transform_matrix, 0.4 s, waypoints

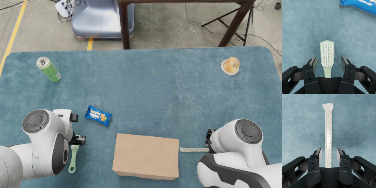R 345 -255 42, 0 -1 -100, -100 -1 0, 34. L 369 301 40, 0 0 -100, -2 -100 0, 52. Camera 230 30 864, 40 -1 -91, 0 -100 1
right matrix: 0.015 -1.000 0.000 0.345 -1.000 -0.015 -0.010 -0.255 0.010 0.000 -1.000 0.042; gripper: 0.034
left matrix: 1.000 -0.020 -0.004 0.369 -0.020 -1.000 -0.001 0.301 -0.004 0.001 -1.000 0.040; gripper: 0.052

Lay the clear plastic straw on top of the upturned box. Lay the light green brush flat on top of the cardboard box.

right matrix: -0.002 -1.000 -0.002 0.347 -1.000 0.002 -0.004 -0.256 0.004 0.002 -1.000 0.022
left matrix: 1.000 -0.013 -0.005 0.373 -0.013 -1.000 -0.001 0.305 -0.005 0.001 -1.000 0.023
